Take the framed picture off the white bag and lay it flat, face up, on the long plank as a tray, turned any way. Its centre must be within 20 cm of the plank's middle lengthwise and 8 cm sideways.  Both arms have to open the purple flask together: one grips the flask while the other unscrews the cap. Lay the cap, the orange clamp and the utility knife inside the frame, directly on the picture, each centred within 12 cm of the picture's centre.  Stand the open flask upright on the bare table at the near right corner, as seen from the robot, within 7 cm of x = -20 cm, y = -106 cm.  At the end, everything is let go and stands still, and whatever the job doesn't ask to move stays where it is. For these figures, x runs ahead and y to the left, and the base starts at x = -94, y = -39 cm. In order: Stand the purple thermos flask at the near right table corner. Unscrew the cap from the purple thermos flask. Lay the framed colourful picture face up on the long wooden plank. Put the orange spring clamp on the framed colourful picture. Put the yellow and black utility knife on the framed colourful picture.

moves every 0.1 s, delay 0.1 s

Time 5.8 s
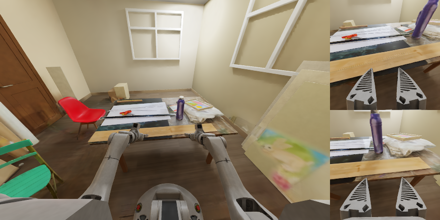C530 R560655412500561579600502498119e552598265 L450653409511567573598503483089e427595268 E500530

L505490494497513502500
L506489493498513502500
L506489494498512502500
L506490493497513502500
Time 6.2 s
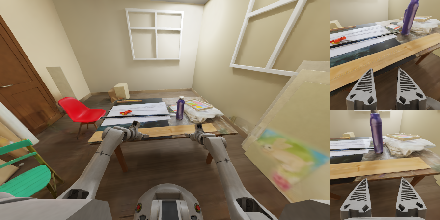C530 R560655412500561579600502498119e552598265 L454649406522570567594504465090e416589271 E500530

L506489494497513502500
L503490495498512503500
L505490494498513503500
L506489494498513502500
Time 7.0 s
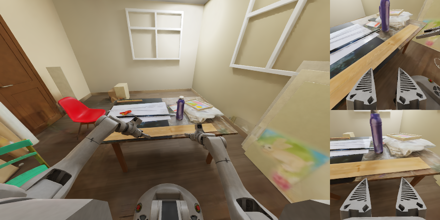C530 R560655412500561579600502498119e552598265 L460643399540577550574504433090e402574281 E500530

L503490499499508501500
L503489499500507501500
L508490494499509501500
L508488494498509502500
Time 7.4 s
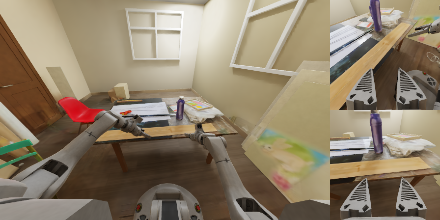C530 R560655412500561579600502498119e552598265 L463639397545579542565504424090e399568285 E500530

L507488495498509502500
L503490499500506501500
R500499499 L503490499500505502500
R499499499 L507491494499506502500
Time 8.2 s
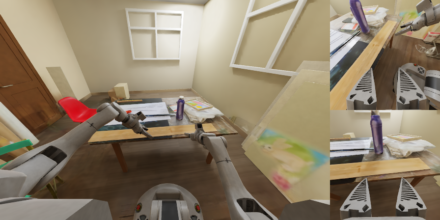C530 R560654412499561579600502499119e553598263 L470633391549582529548503412090e397558292 E500530

R494490485503496501500 L511481492500509504500e496475514
R490479474506492502500 L521471483498516506500
R488474465507489502500 L527459481498518507500
R489472462508489502500 L528456483500517509500
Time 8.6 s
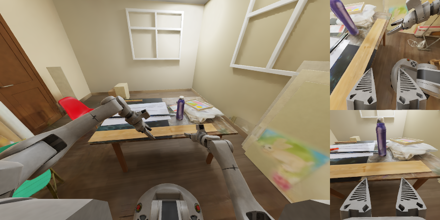C530 R556646404490555583599505509119e557600253 L477625383547587516530502405090e398548300 E500530

R492471461508489502500 L531455480501516509500e509456528
R490471460508489502500 L533453479501515508500e512452528
R489470461508489501500 L531450481502514508500
R487469460508489502500 L535451478502514508500
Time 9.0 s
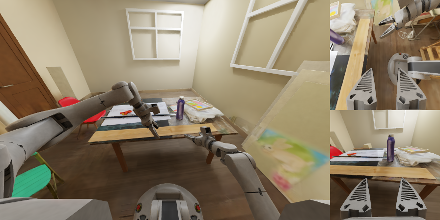C530 R551633390475544586597505525119e565600235 L490610371538593505507502400090e403531311 E500530

R488469460508489502500 L536453478502514509500
R488470460508488502500 L536451478501514508500
R487469460508488502500 L536450479502514508500
R487469460508489502500 L535452478502514509500
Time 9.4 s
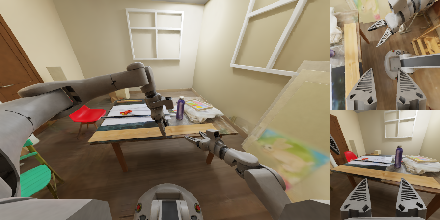C530 R546619375460532586591504541119e572596220 L503594360526597498487501401090e415510319 E500530

R488473465507490502500 L531458480502512508500
R490477470506491501500 L528463484502511506500
R494487483503495501500 L516479491501507503500
R498497493 L507490499
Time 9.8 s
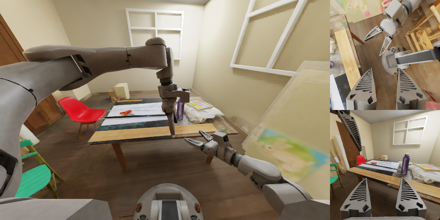C530 R542610364449525583586502552119e575592211 L513582353517598496473501404090e428492321 E500530

hold
hold
hold
hold
B505499500
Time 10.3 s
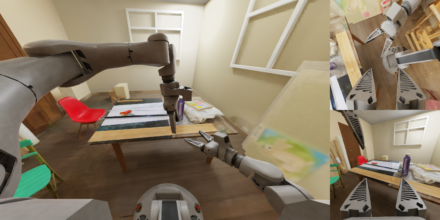C530 R542610364449525583585502552119e575591210 L514581353517598496473501404090e429490321 E500530

B510498500
B515497500
B519497501
B520496501
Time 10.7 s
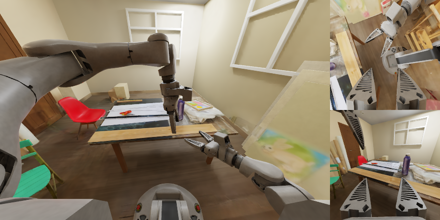C530 R543610365449524583585503552119e575591211 L514581354517598496473501404090e429490322 E500530

B521495501
B521495501
B521495500
B521495500
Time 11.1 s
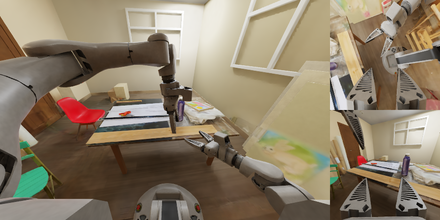C530 R542617363450524583586503551119e574598209 L513588353517598496472500404090e429497321 E500530

B521495501
B521494501
B521494501
B521494501
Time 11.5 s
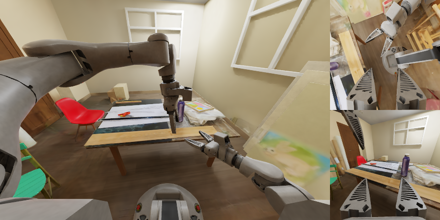C530 R546616362449524583585503552119e579598209 L517588352517598496473500404090e433497319 E500530

B521494501
B521495501
B522495501
B522495501
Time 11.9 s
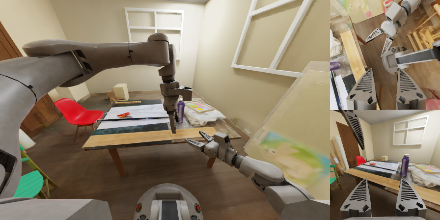C530 R542615362449524583586503552119e575596208 L514586352517598496472500404090e429495320 E500530

B522495502
B521494502
B521494501
B521494501
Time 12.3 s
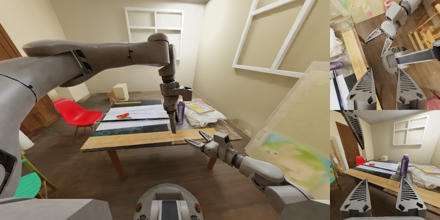C531 R542617360450524583586503551119e573599206 L513588350517598495472500404090e428498319 E500530

B521495501
B521495502
B521495502
B521495501
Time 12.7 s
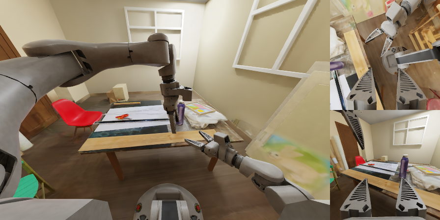C530 R544617366448524582585503553119e579599213 L515588355517598496474500403090e431498321 E500530

B521495501
B521495501
B521494501
B522494502
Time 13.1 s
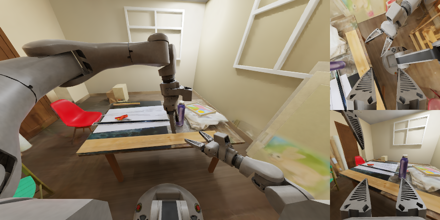C531 R544616362449524582585503552119e578597209 L516587352517598496473500404090e432496319 E500530

B522494502
B522494502
B521495501
B521495501
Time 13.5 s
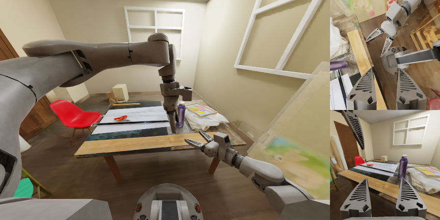C531 R542616363449524582585503552119e576598209 L514588352517598496473500404090e429497319 E500530

B521495501
B521495501
B521495502
B521494502
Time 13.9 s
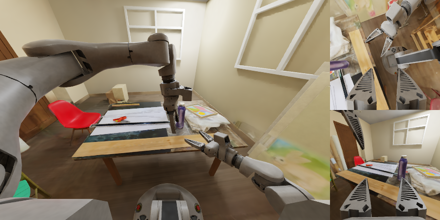C531 R541617363449524582585503552119e575598209 L512588352517598496473500404090e428497319 E500530

B521494502
B521494501
B521495501
B521495501
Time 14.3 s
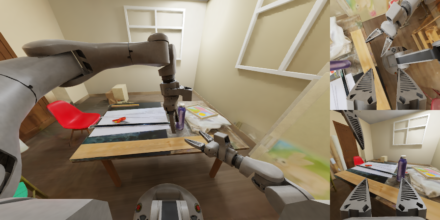C531 R544615363448524582585503553119e578597210 L515587353517598496474500404090e431496319 E500530

B521495502
B521495502
B522494501
B522494501
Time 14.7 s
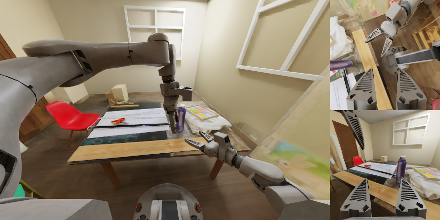C530 R544615367450524583586503551119e574597213 L515587357517598495471500404090e430496326 E500530

B522494501
B521495502
B521495502
B521495501
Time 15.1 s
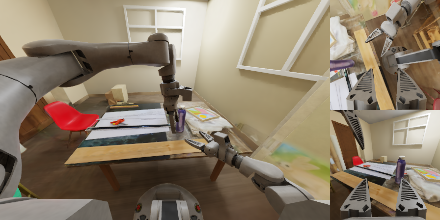C531 R545615362449524582585503552119e578596209 L516586352517598496473500404090e432495319 E500530

B521495501
B521494502
B521494502
B521494502
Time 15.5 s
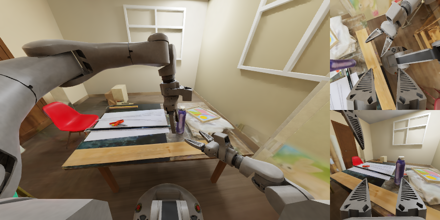C531 R543615361449524582585503552119e576596208 L514586351517598496473500404090e430495318 E500530

B521495501
B521495501
B521495501
B521495501
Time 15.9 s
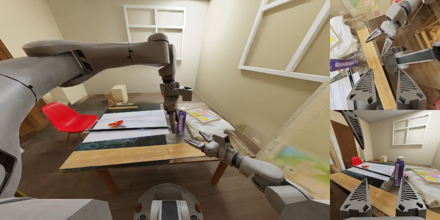C531 R545618362448524582585503553119e580599209 L517589351517598496474500404090e433498318 E500530

B521494502
B521494502
B521494502
B522495501
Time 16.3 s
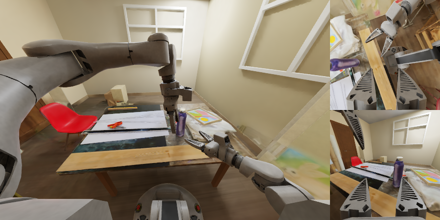C530 R543614363449524583586503552119e575595210 L514585353517598496472500404090e430494321 E500530

B522495501
B522495501
B521495501
B521495502
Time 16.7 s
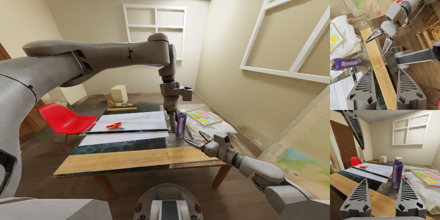C530 R541613363449524582585503552119e574595209 L512584352517598496473500404090e428494319 E500530

B521494502
B521494502
B521494501
B521494501
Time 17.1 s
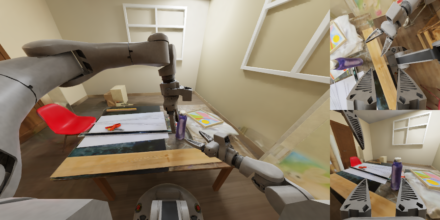C530 R544613363448524582585503553119e578595210 L515584353517598496474500403090e431494319 E500530

B521495501
B521495501
B521495502
B521495502
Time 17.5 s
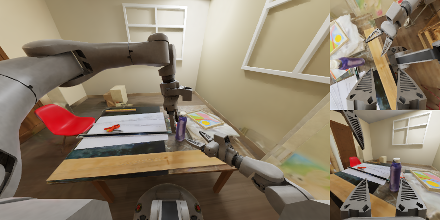C531 R545618364449524582585503552119e578599210 L516589354517598496473500404090e432498321 E500530

B521495502
B521494501
B521494501
B521494501
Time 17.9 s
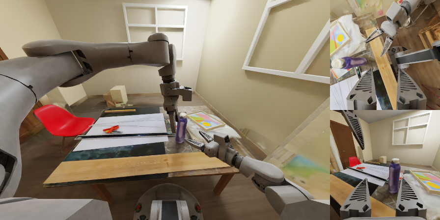C531 R542613361449524582585503552119e575594208 L513584351517598496473500404090e428493318 E500530

B521495501
B521495502
B521495502
B522495502
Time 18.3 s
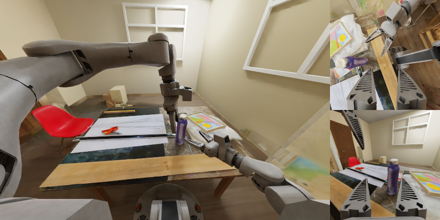C530 R537615363448524582585503553119e572597209 L509587352517598496474500404090e425496319 E500530

B522494501
B522494501
B521494501
B521495501
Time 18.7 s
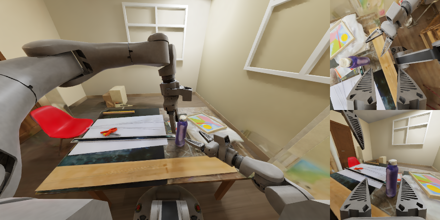C530 R543616361449524583586503552119e575597207 L514587350517598496472500404090e430496318 E500530

B521495502
B521495502
B521495501
B521494501
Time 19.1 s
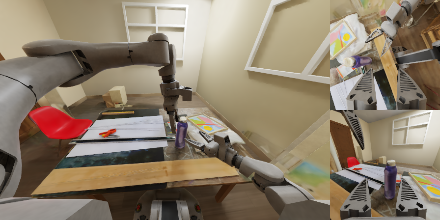C530 R544616363449524582585503552119e577597209 L515587352517598496473500404090e431497320 E500530

B521494501
B521494502
B521495502
B521495502
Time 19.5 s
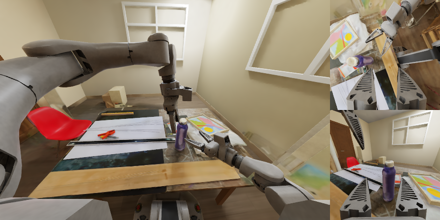C531 R545616363448524582585503553119e579598209 L517587352517598496473500404090e432497319 E500530

B521495501
B521495501
B521494501
B521494502
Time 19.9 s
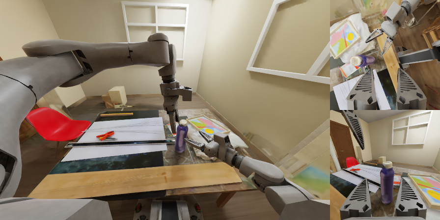C530 R540618362449524582585503552119e574599208 L511589351517598496473500404090e427498318 E500530

B521494502
B522494502
B517496501
B512497501
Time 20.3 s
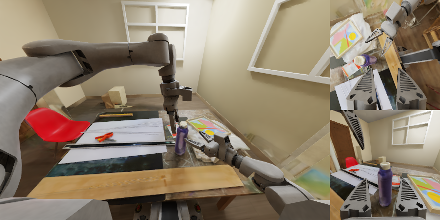C531 R542615360449524582585503552119e575596205 L514586349517598496473500404090e429495316 E500530

B507497501
hold
hold
hold
